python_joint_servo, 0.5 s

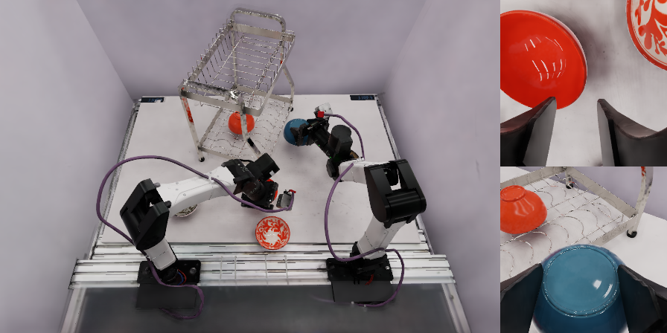R joints 12 100 46 53 -18 0, 471 -150 170, 86 51 -4, 51 -86 0, 70. L joints -55 97 72 -47 5 50, 214 21 96, 11 -31 -94, -95 25 -19, 40. Camera -173 18 949, 52 2 -86, -1 -100 -3
right.servo_j([0.210, 1.751, 0.797, 0.922, -0.323, 0.001])
right.gripper.move(0.070)
left.servo_j([-0.961, 1.688, 1.263, -0.825, 0.080, 0.879])
left.gripper.move(0.040)

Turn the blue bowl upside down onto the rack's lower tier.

right.servo_j([0.212, 1.749, 0.798, 0.902, -0.312, 0.005])
right.gripper.move(0.030)
left.servo_j([-0.954, 1.694, 1.262, -0.863, 0.071, 0.891])
